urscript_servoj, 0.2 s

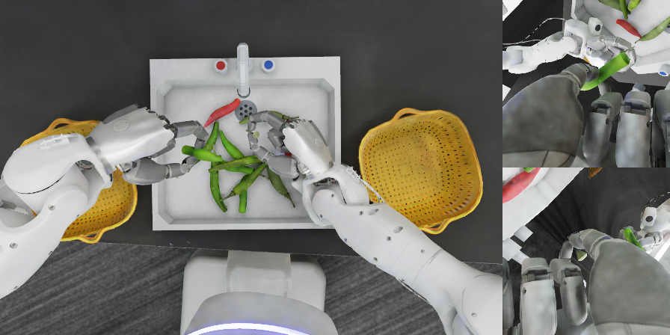R joints 51 -31 -7 73 -51 -39 26, 490 10 118, 22 93 -31, -97 19 -13, 2, tips -41 -89 189, -40 -97 188, -24 -75 101, -4 -76 95, 16 -83 86. L joints 67 -60 13 100 -77 22 7, 445 89 232, -18 -63 -75, 95 -30 2, 9, tips -40 84 194, -40 100 193, -21 73 101, -1 75 98, 17 80 87. Camera 435 -1 856, -2 1 -100, 1 -100 -1
servoj([0.8953, -0.5390, -0.1248, 1.2772, -0.8838, -0.6846, 0.4602]) # right
rq_move(249) # right
set_thumb([-0.041, -0.089, 0.189]) # right
set_index([-0.040, -0.097, 0.188]) # right
set_middle([-0.024, -0.075, 0.101]) # right
set_ring([-0.004, -0.076, 0.095]) # right
set_little([0.016, -0.083, 0.086]) # right
servoj([1.1660, -1.0522, 0.2315, 1.7419, -1.3524, 0.3760, 0.1261]) # left
rq_move(232) # left
set_thumb([-0.040, 0.084, 0.194]) # left
set_index([-0.040, 0.100, 0.193]) # left
set_middle([-0.021, 0.073, 0.101]) # left
set_ring([-0.001, 0.075, 0.098]) # left
set_little([0.017, 0.080, 0.087]) # left

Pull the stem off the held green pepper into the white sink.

rq_move(252) # right
servoj([1.1463, -1.1427, 0.1919, 1.7447, -1.4436, 0.4014, 0.0549]) # left
set_thumb([-0.040, 0.085, 0.193]) # left
